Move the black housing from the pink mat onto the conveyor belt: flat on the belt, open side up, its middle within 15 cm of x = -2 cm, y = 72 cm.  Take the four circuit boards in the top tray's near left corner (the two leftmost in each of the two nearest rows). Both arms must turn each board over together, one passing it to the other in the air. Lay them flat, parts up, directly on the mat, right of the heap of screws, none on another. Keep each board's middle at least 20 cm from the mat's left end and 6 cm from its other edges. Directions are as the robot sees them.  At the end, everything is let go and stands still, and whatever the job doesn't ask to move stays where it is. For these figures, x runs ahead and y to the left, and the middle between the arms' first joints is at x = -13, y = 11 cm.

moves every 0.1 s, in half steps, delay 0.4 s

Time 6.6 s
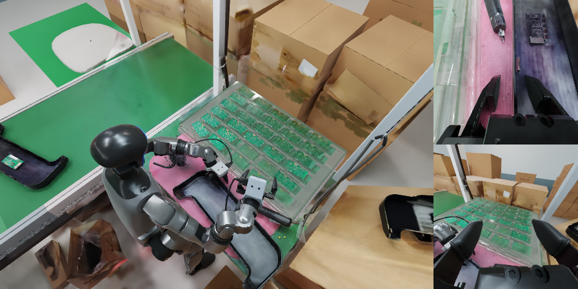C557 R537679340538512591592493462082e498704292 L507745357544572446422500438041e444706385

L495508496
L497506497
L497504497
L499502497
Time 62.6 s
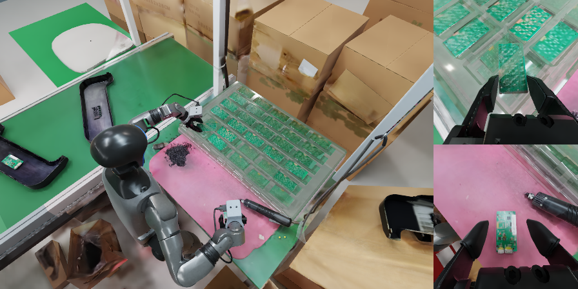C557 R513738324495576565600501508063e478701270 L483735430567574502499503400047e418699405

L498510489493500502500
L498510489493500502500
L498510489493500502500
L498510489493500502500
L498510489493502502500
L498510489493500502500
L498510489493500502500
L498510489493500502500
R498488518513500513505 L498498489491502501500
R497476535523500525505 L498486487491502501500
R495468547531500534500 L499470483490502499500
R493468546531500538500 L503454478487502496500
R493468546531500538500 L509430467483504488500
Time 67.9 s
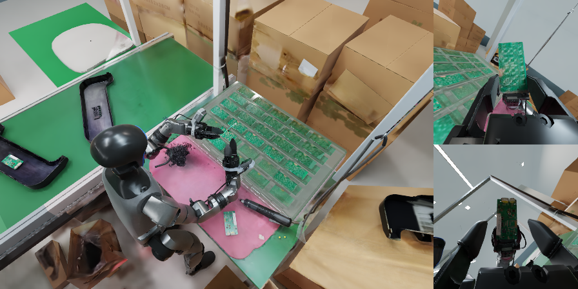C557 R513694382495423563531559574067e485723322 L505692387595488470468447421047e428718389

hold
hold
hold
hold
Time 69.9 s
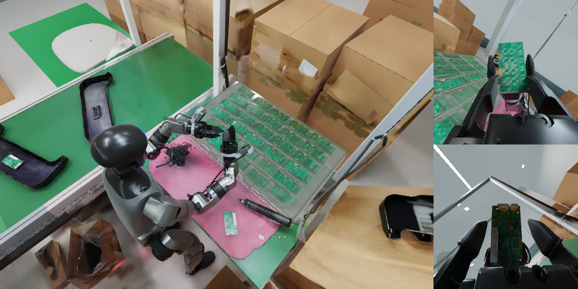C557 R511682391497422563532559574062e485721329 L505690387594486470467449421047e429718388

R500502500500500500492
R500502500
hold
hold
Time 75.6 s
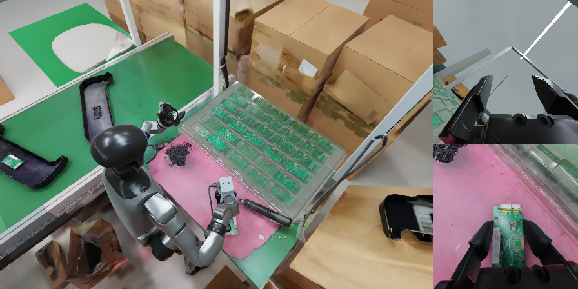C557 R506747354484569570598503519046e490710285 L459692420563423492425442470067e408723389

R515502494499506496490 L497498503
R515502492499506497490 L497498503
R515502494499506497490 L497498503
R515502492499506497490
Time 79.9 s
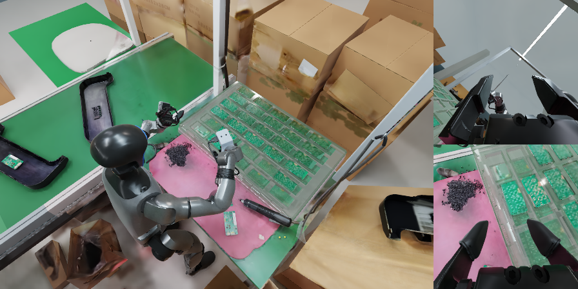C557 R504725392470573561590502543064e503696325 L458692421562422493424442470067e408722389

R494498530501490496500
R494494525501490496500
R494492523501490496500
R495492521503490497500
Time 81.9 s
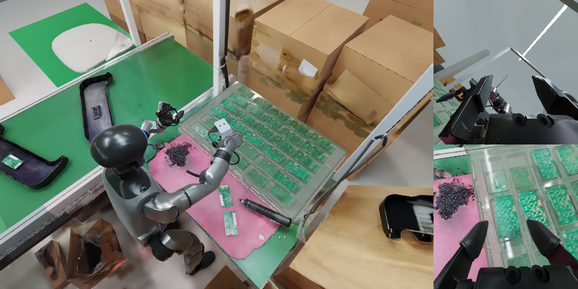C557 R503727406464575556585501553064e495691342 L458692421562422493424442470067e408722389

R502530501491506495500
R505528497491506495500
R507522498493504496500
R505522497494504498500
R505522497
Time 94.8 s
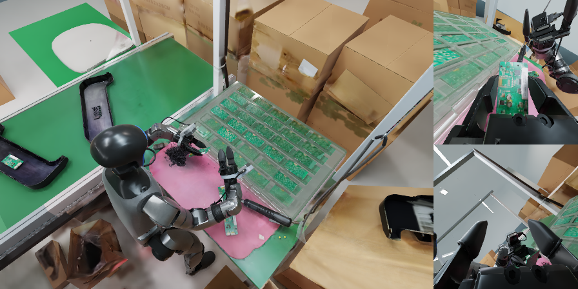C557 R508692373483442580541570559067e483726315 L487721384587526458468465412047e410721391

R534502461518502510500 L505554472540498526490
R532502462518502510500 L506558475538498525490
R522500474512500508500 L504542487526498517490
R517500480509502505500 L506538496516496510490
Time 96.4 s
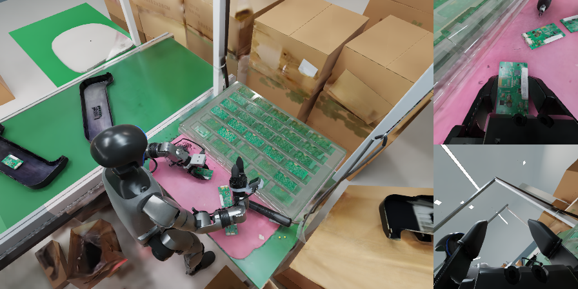C557 R518693360493423563529559575067e487724311 L489749373571567480473500404047e418723388

R504496495 L503502505
R504496495 L503502505
R504496495 L503502505
R503498497 L501502504
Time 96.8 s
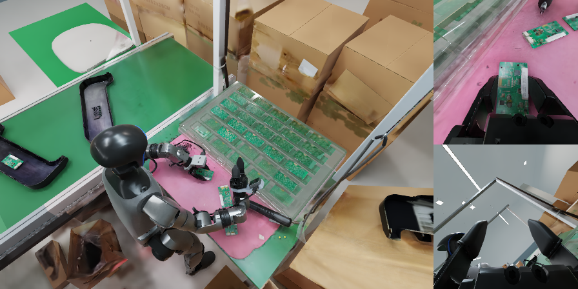C557 R519693360493422562529558576067e487723311 L490749373572567480473501404047e418723388

L501502504
L501500504
L501500504
L501502504
hold
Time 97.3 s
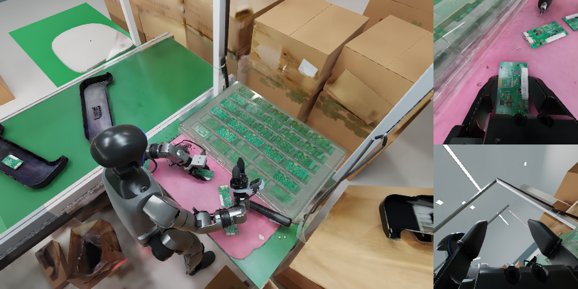C557 R519692359493422562530558576067e487723311 L490749372572567480472501404047e418723388

L499500502500498500524
L499500502499498502524
L499500502499498502517
hold
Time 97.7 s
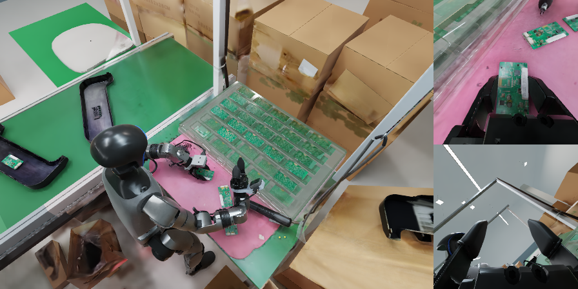C557 R519692359493422562530558576067e487723311 L490749372572566480473501404047e418723387

hold
hold
hold
hold
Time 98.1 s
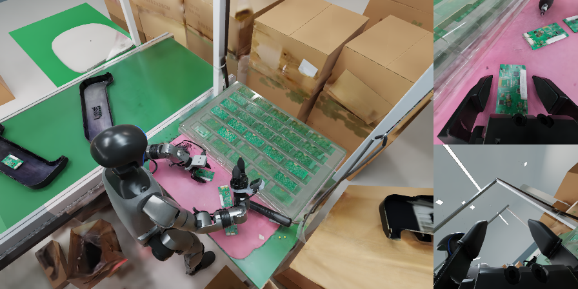C557 R519692359493422562530558576067e487723311 L490749372572566481474500404069e419723387

hold
L499456502
L499412502
L509382516496492494500
L517382531492484493500
L521408562489470494500
L526426574489466494500
L528452575487464494500
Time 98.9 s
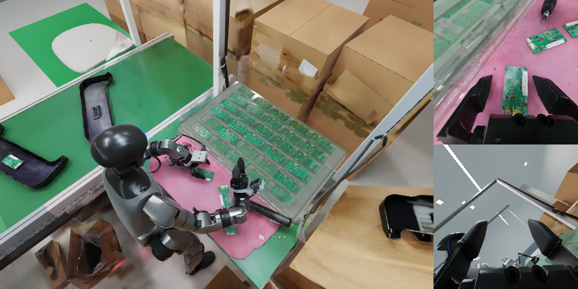C557 R519692359493422562530558576067e487723311 L491738375572567483476501403070e423720389

L530464573487464494500
L525476551490474492500
L528480554491474490500
L531486563492468491500e500478519
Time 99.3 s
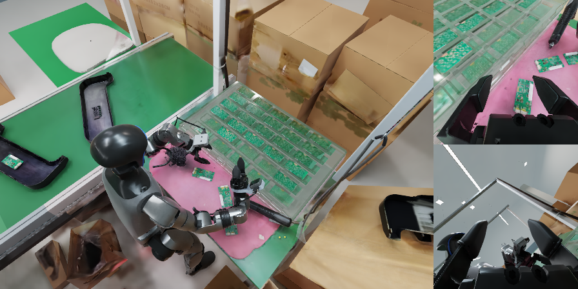C557 R519692359493422562530558576067e487723311 L494726386575566495494499400070e430715390

L528486554494474492500e497478520
L529496546492478491500
L529502539492480491500
L528500549494476492500
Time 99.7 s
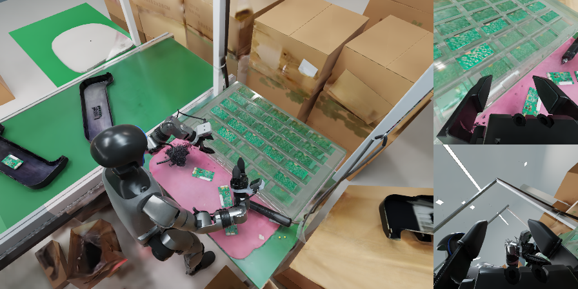C557 R519692359493422562530558576067e487723311 L498723399576564508516493402070e432712392

L521494532498484493500
L521494524498488493500
L520492522499490491500
L522494522499490491500
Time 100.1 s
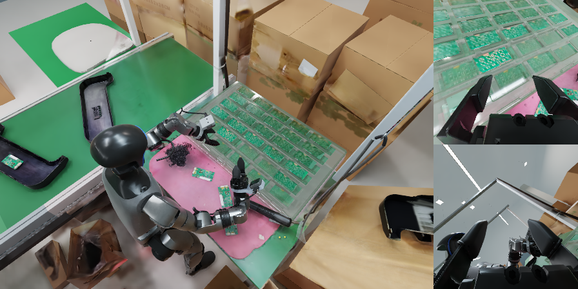C557 R519692359493422562530558576067e487723311 L501725407575564515529489405070e432710394

L520492517501492492500
L519490513501494492500
L519488513502494494500
L520488511502494494500
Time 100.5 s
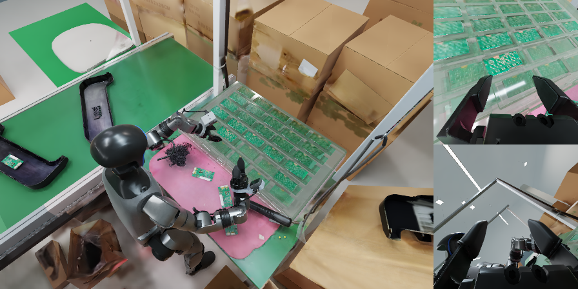C557 R519692359493422562530558576067e487723311 L503727413574564521538486408070e433709394

L518488510500496494500
L516490510501496492500
L515486505503498492500
L515484501504500493500
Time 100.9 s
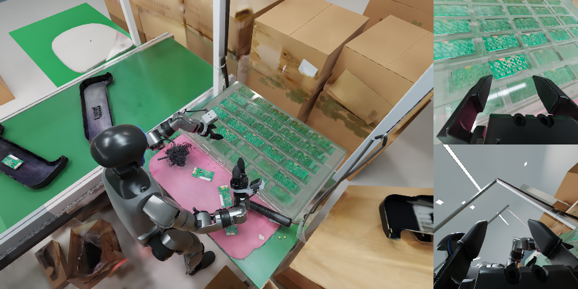C557 R519692359493422562530558576067e487723311 L504728417573564525544485411070e434708394

L512484496504502495500
L513482494504504495500
L513482494504504495500
L513482494504504495500
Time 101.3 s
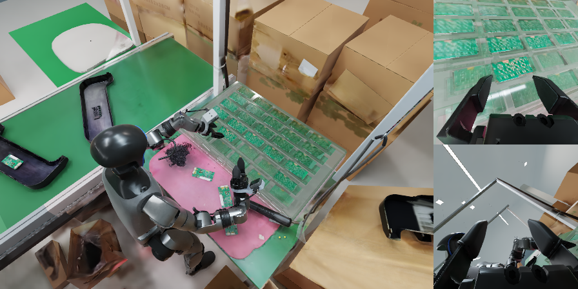C557 R519692359493422562530558576067e487723311 L504728419572564527546484413070e434707394

L509488497
L507490498
L505494497
hold
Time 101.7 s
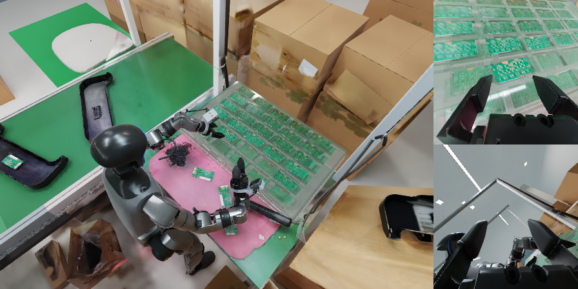C557 R519692359493422562530558576067e487723311 L505728418573563527546485412070e435707394

hold
hold
hold
L523512512501500496500
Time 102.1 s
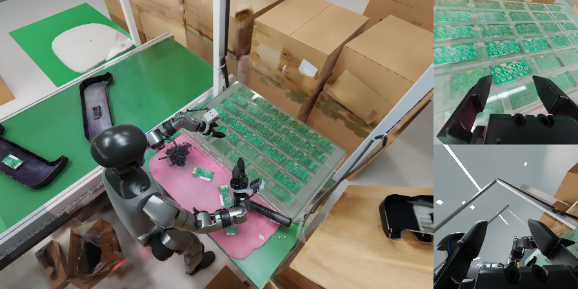C557 R519692359493422562530558576067e487723311 L506726418574562527545485412070e436706394

L549524525503498492500
L543528529504496495500
L532536525
L524536523503498499500
L518542517
L505550516
L499536510
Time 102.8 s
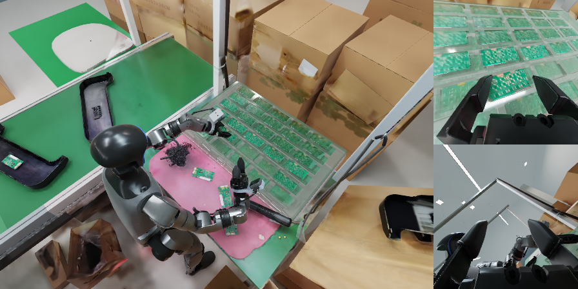C557 R519692359493422562530558576067e487723311 L513728420577558527544484412070e440703393

L496518507
L500500500500500500500
L500500500
L497492503
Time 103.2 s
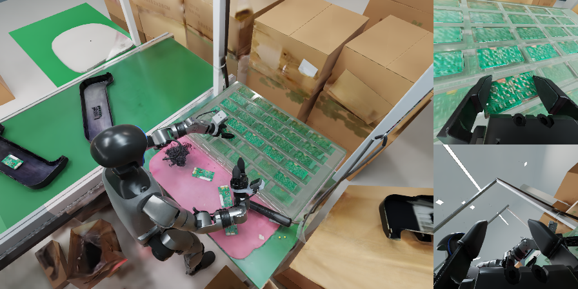C557 R519692359493422562530558576067e487723311 L517733423578556528544484411070e444699390

L497492503
L495498503
L497502501
L495506503
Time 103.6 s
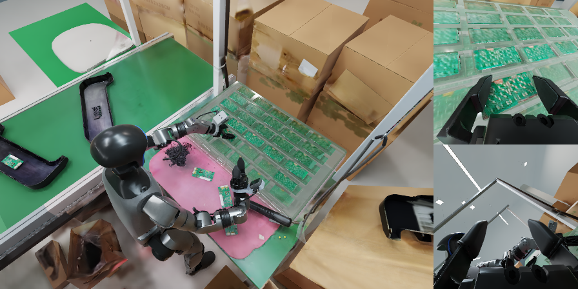C557 R519692359493422562530558576067e487723311 L518732421579556527542484411070e444699390

L495508503
L495506503
L495506503
L497504501
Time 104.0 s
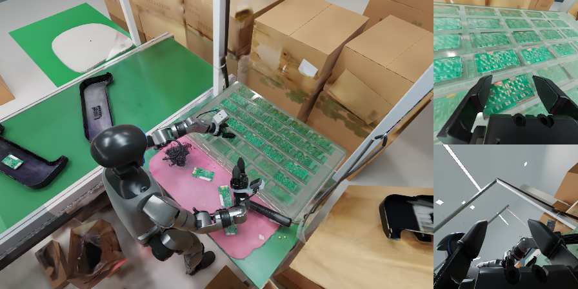C557 R519692359493422562530558576067e487723311 L518731421579556527542484411070e444699390

hold
hold
hold
hold
L494500506498496506500
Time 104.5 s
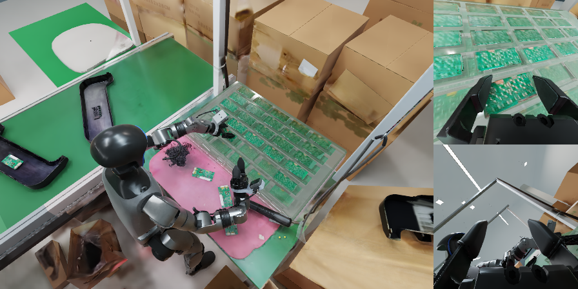C557 R519692359493422562530558576067e487723311 L517732422578556527543484411070e444699391

L487502513497492508500
L488512511497494508500
L494518506
L497518501
L500516500
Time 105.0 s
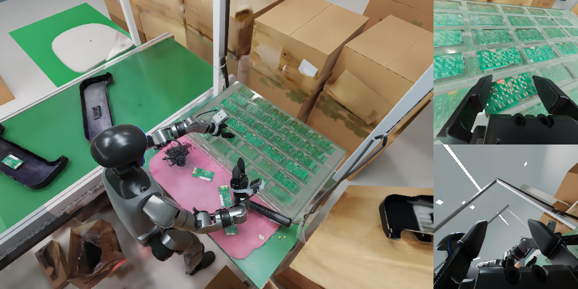C557 R519692359493422562530558576067e487723311 L516732423576558528545484412070e444699391

L500514500
L500514500
L500514500
L501514498
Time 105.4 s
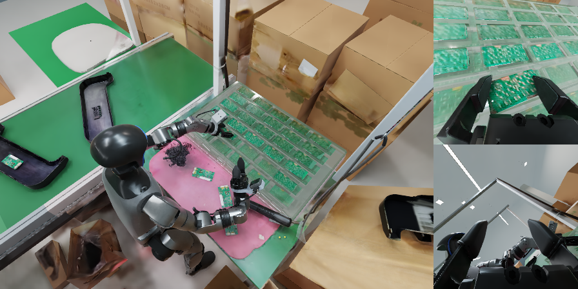C557 R519692359493422562530558576067e487723311 L515734424575560529547484413070e444698391

L493516489497502508500
L488518479493502515500
L481520468489504521500
L476518464485506527500
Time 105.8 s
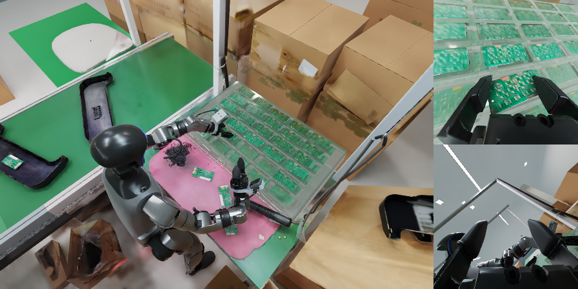C557 R519692359493422562530558576067e487723311 L515734424574561529547484413069e445697390

L470518463484506528500
L467522461481506532500
L465522461482506530500
L464524463482506530500
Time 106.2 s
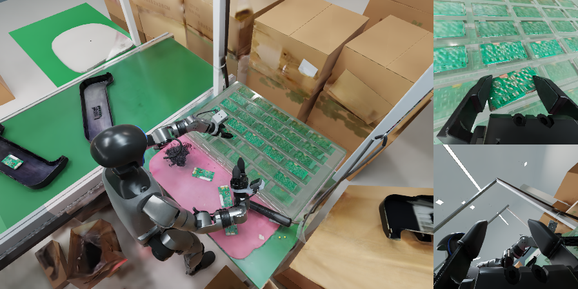C557 R519692359493422562530558576067e487723311 L514734421571566527547485413070e445696391

L467522461485506525500
L467520459488504523500
L473518461490504516500
L477518463492504512500
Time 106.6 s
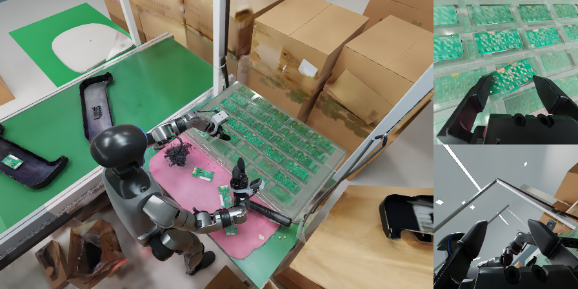C557 R519692359493422562530558576067e487723311 L511733417562576520547485413070e445694391

L482516471493504508500
L486516474493504508500
L489498484494502506500
L493480489494502506500
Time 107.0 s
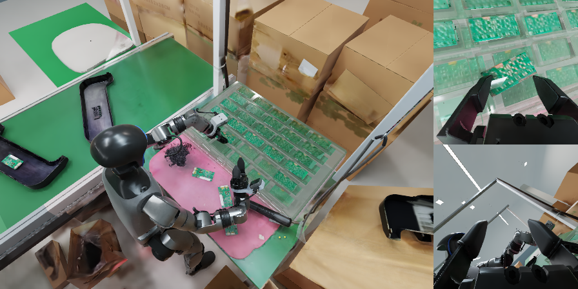C557 R519692359493422562530558576067e487723311 L507733413557580518548486413070e445695391

L489474494501518504500
L489472501506530500500
L485486501513542500500
L487492502517546499500
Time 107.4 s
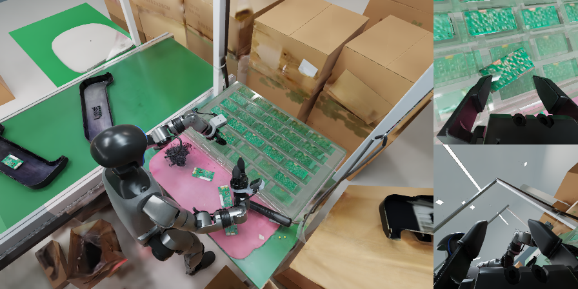C557 R519692359493422562530558576067e487723311 L506733410555582516547485413070e444697391

L487498502517546499500
L487498500518548498500
L487498500518548498500
L487496502518548498500
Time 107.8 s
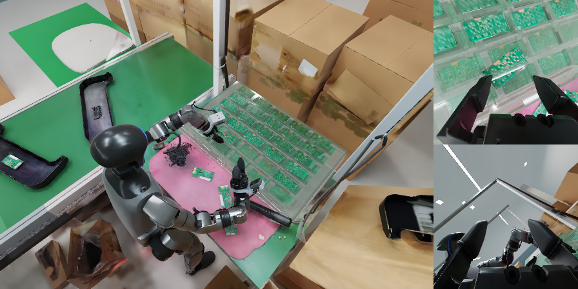C557 R519692359493422562530558576067e487723311 L503728411557582507529488405070e441694395

L492500499511530499500
L497500501506514500500
hold
L501498504
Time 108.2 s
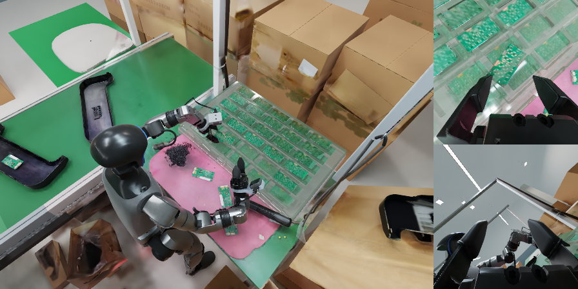C557 R519692359493422562530558576067e487723311 L501728411560580498501497400070e437692399

L501496504
L501496504
L501498504
hold
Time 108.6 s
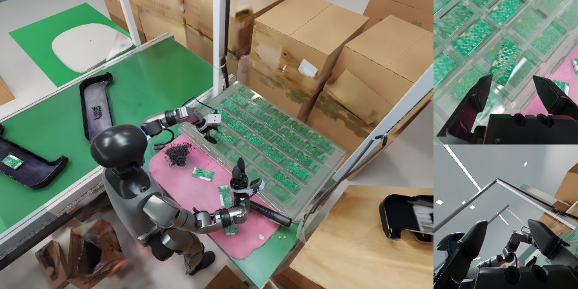C557 R519692359493422562530558576067e487723311 L500728411559580496494499400070e436692400

hold
hold
hold
hold
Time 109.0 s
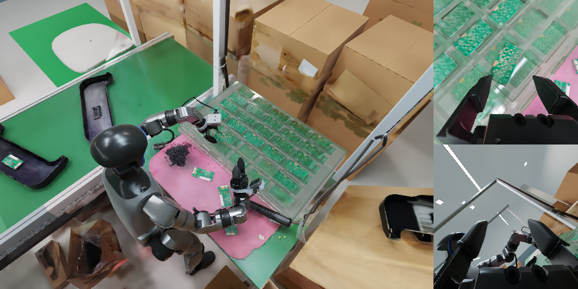C557 R519692359493422562530558576067e487723311 L500728412559580496494500400070e436691400

hold
L509510510499510491495
L516518520498516482495
L515524524499518483500
L508530520500514487500
L506528513499512491500
L502526511498508493500
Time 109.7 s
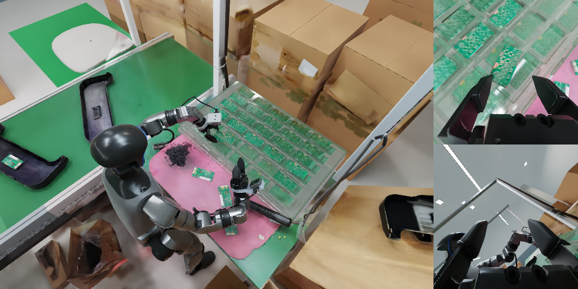C557 R519692359493422562530558576067e487723311 L503728413564576493490499401066e436692400

L499522510499506496500
L497522508
L495526503
L495528503
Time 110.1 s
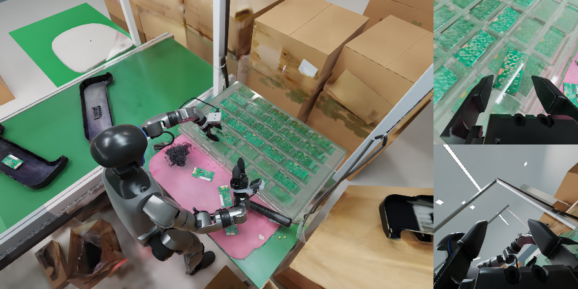C557 R519692359493422562530558576067e487723311 L504731415569572487483499401066e437693399

L496526501
L496520501
L493514502
L494512500
